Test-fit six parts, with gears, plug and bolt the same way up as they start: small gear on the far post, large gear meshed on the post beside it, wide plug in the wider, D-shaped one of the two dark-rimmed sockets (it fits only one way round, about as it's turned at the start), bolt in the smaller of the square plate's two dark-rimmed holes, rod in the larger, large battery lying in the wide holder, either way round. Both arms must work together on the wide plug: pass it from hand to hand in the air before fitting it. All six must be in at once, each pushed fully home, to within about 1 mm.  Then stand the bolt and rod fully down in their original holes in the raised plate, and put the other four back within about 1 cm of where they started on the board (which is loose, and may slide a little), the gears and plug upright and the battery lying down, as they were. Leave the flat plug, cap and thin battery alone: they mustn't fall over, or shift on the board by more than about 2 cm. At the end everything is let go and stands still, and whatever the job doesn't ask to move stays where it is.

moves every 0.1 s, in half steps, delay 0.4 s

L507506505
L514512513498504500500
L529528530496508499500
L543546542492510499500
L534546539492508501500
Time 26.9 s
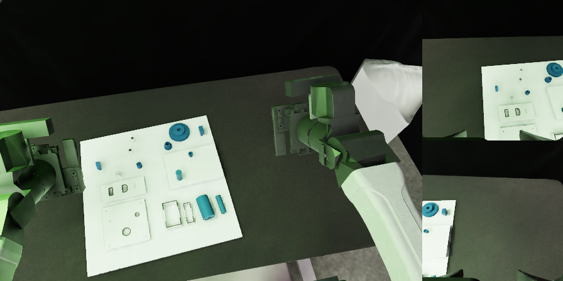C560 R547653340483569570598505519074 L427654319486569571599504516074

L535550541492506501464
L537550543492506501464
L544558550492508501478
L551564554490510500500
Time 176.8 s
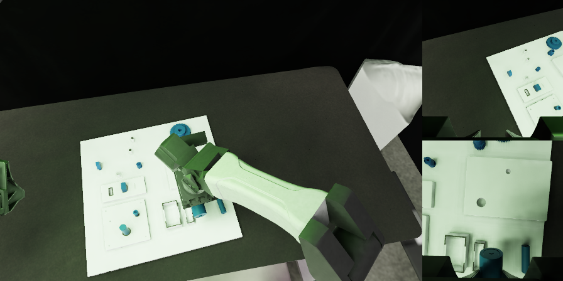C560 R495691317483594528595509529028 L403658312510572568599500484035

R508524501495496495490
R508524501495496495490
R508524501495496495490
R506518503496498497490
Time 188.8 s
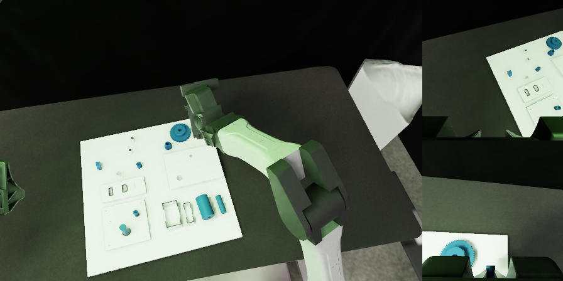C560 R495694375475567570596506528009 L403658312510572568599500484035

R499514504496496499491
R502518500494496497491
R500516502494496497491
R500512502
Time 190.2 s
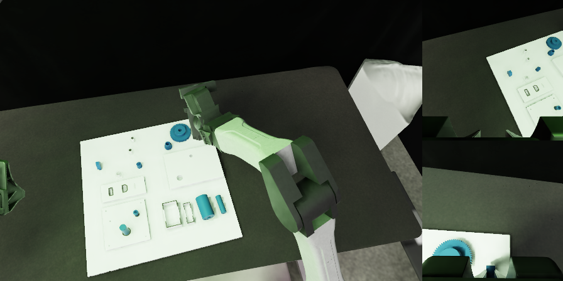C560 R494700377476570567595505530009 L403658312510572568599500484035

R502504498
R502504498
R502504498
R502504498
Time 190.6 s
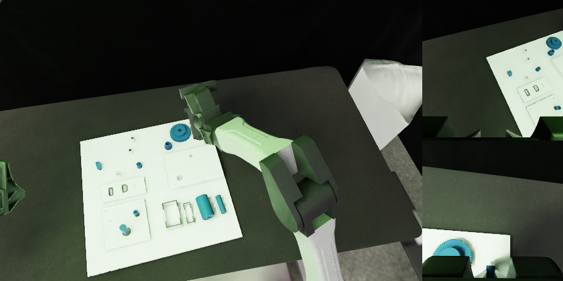C560 R494700377475570567595505530009 L403658312510572568599500484035

R502504498
R502504498
R502504498
R502504498
R502504498
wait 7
R500492498
R500482498502500500491
R500476498504500503521
R500468498504500503521
R500460498506500503519
R495444503509500506500
R491434506513500508500
R491426506515500509500
R489406506518500511500
R488388508522500514500
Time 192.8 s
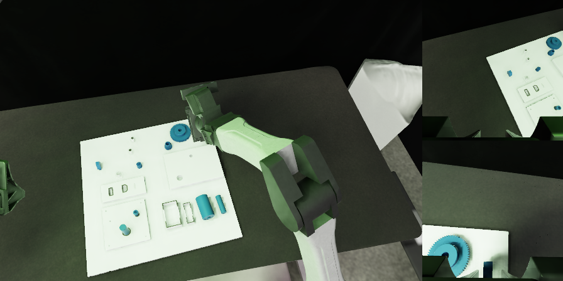C560 R496701376476572565595505530029 L403658312510572568599500484035

R483374505524496514500
R478370500524494516500
R464384475520488512507
R450404449515480509507
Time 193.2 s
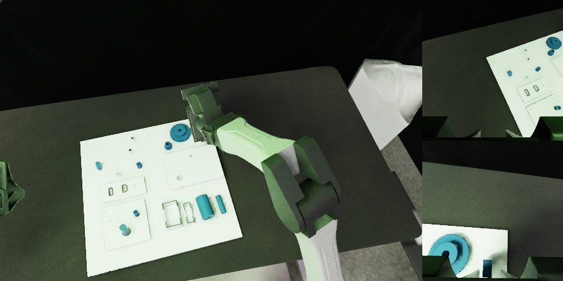C560 R496699375476571566595505530029 L403658312510572568599500484035

R442430429509474504505
R428446416506468501500
R428452416506466501500
R433454417506468501500
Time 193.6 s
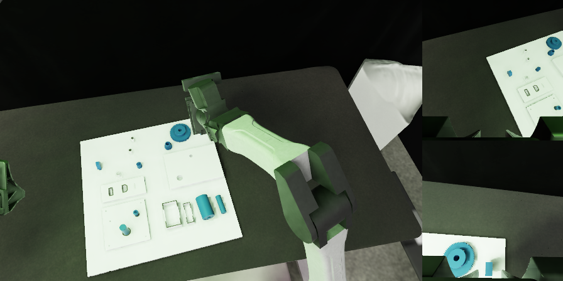C560 R495687374472565570595507532037 L403658312510572568599500484035

R439450420506468501500
R437448420506468503500
R451446445507476505500
R452448441507476505500
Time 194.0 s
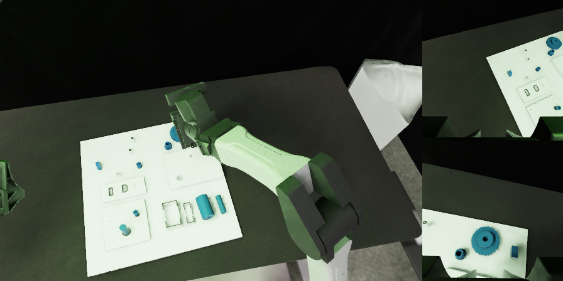C560 R487687362464568564590505544037 L403658312510572568599500484035

R450450436506476503500
R443452423506472503500
R450450438505476505500
R449450434505474505500
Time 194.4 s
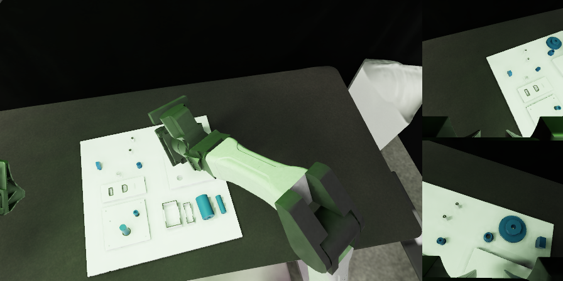C560 R479687351458570557583504556037 L403658312510572568599500484035

R451452434505474505500
R445452423505472505500
R454450441505478507500
R451450434505476507500
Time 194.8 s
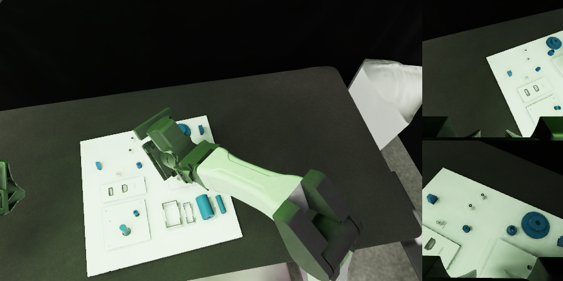C560 R473687342453572551576504565037 L403658312510572568599500484035

R449450432505474507500
R443450423505470505500
R452448441505476507500
R446446438505476509500
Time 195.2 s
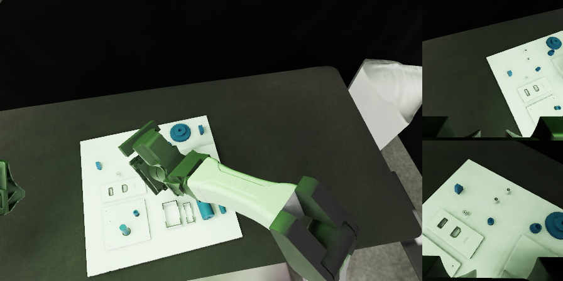C560 R467688332449574544568503573037 L403658312510572568599500484035

R442444439505476509500
R433442431505472509500
R426448424505470509500
R425460418503468509500
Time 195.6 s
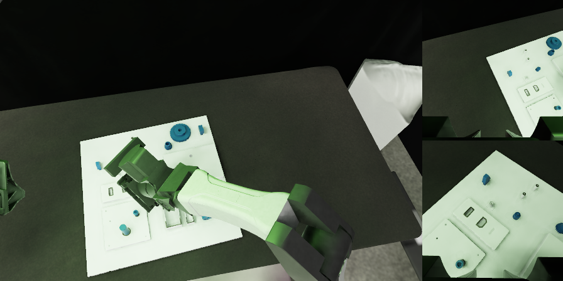C560 R462689321447577536559503581037 L403658312510572568599500484035

R444472439501476506500
R457488456499482504500
R465494467500486502500
R469498480502490502500
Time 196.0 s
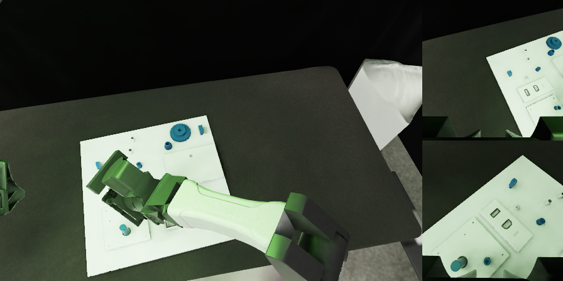C560 R455686312443577529549504587037 L403658312510572568599500484035

R472502489502492502500
R471502491502494502500
R471498491501494504500
R473500491502494502500
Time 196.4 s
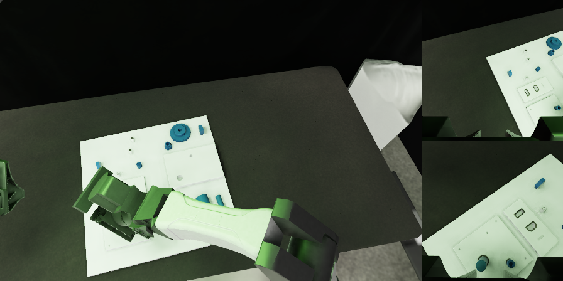C560 R451690304444580522542505591037 L403658312510572568599500484035

R473486493503494505500
R471480493503494507500
R468476494505494509500
R468478494505494509500
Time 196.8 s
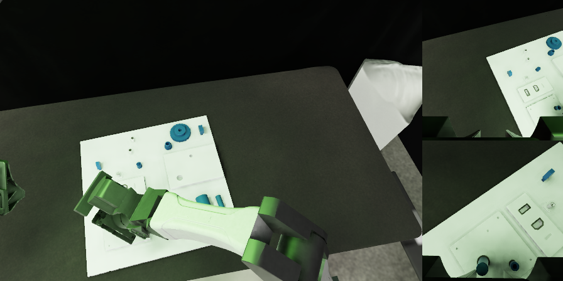C560 R451695304447582520541505591037 L403658312510572568599500484035

R470480495505496509500
R468480494505496509500
R468478494505496509500
R468474494505496509500
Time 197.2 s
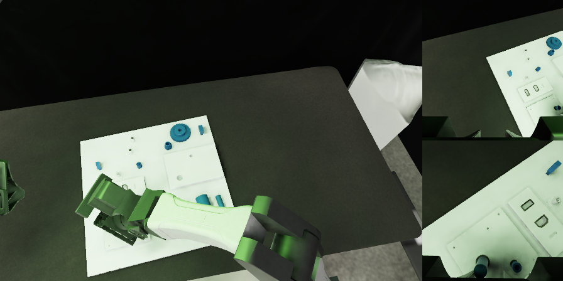C560 R452698304449584519541505591037 L403658312510572568599500484035

R466470496504496511500
R466466496504496511500
R466464496506496511500
R468466494504496511500
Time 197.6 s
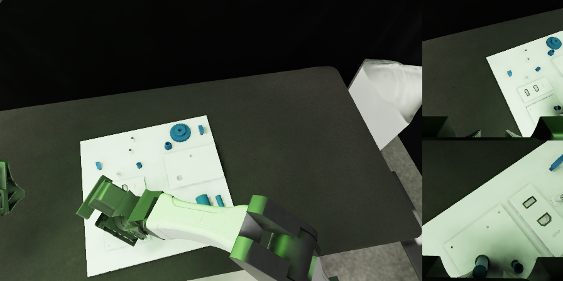C560 R452700304450585518541505591037 L403658312510572568599500484035

R470468495504496511500
R474470495504496511500
R482478497503498507500
R488484500503498507500
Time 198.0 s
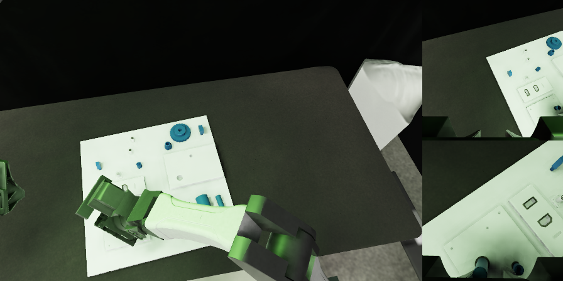C560 R451700304450585518541505591037 L403658312510572568599500484035

R491484503503500507500
R495490503
R498490502
R498492502
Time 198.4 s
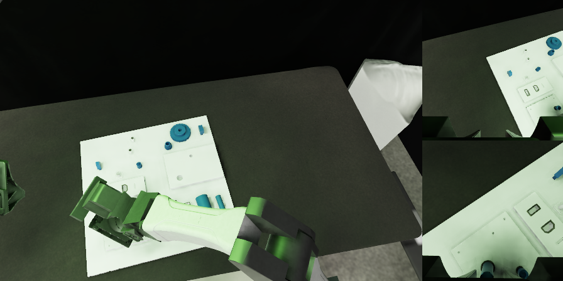C560 R449698303448583518540505592037 L403658312510572568599500484035

R502494500
R502494500
R502494500
R504496499
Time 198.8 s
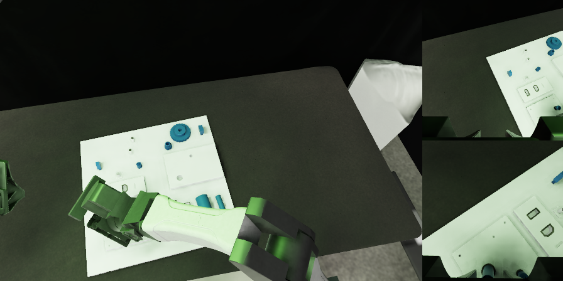C560 R448698303446582519539505592037 L403658312510572568599500484035

R504500499
R504504499
R504506499
R504506499
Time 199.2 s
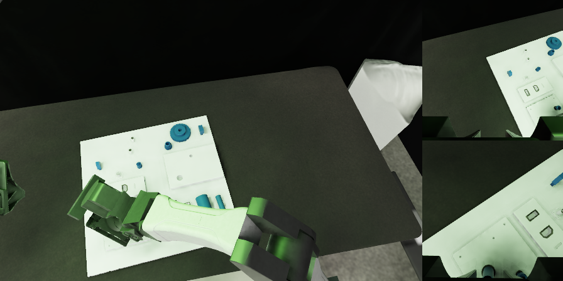C560 R447696303445582519539505592037 L403658312510572568599500484035

R502504498
R502504500
hold
hold
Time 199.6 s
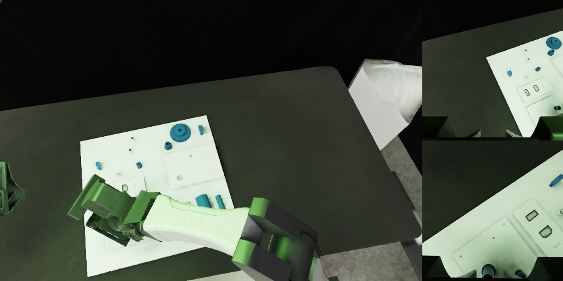C560 R448696303445582519539505592037 L403658312510572568599500484035

R502502500498500498462
R502502500498500498462
R502502500498500498477
R502502502500500498487
R502502502500500498487
R502502502500500498487
R502500502
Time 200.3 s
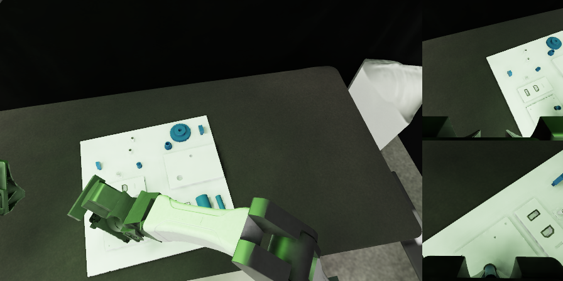C560 R447696303445582518539505592014 L403658312510572568599500484035

R500498502
R499492504
R499486504
R499478504
R497472504
R499462504
R499454504
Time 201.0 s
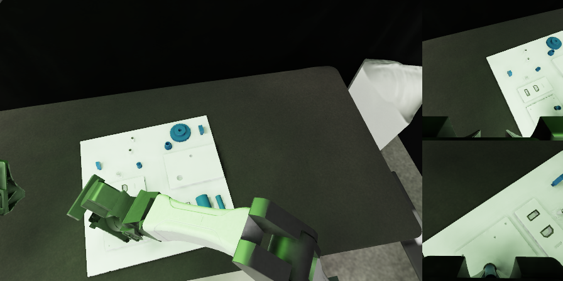C560 R447696303446582518539505592014 L403658312510572568599500484035

R505448507502502502490
R509440508
R524440525500508500490
R535442545498514500490
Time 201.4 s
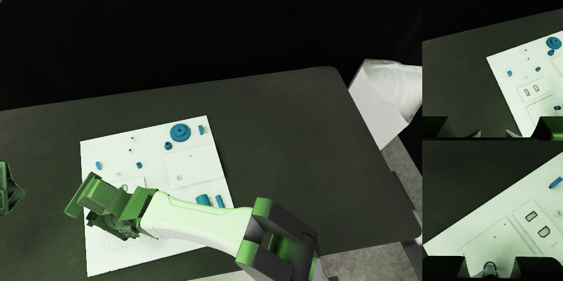C560 R447692303447583518539505592014 L403658312510572568599500484035

R549454566498520498490
R562470574497524495490
R563480568495522495490
R561482566495522495490
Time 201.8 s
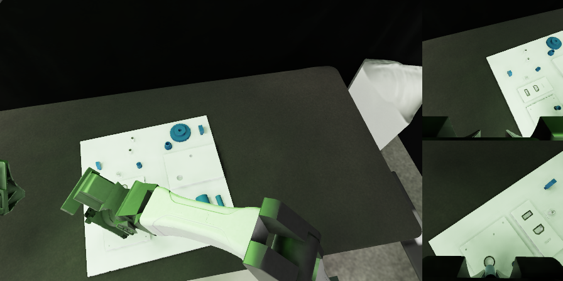C560 R449686304449584518540505591014 L403658312510572568599500484035

R557478567494522497490
R555478569496522497490
R536482547498516500490
R537488545496514497490
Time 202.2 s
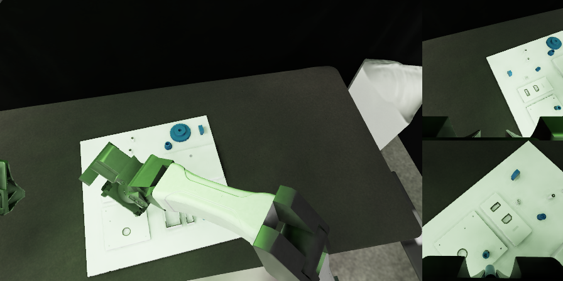C560 R458685315455586522551505586014 L403658312510572568599500484035

R542494548495516495490
R546494559495518495490
R551506566493520493490
R552520562492520490490
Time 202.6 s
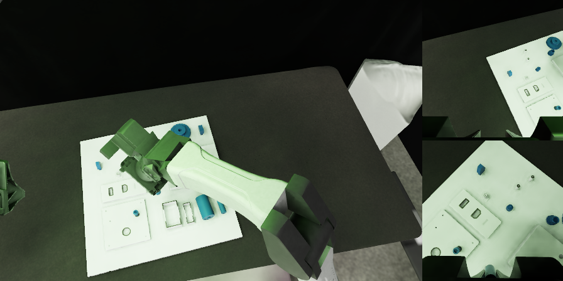C560 R468683326460588525561505579014 L403658312510572568599500484035

R538528539492514490490
R525534521493508493490
R516534515495504495490
R506540511
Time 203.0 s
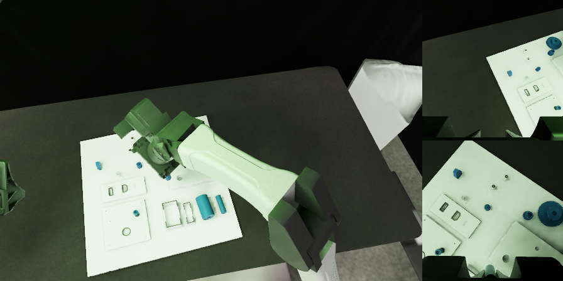C560 R474679335463589528568505574014 L403658312510572568599500484035

R504548511
R503554509
R501556508
R498552510
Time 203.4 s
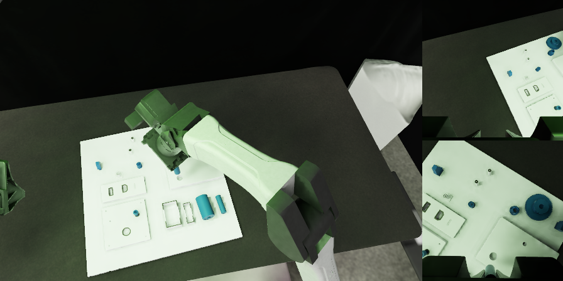C560 R478681338467590528571505570014 L403658312510572568599500484035

R498546512
R496544511
R498542510
R498540510
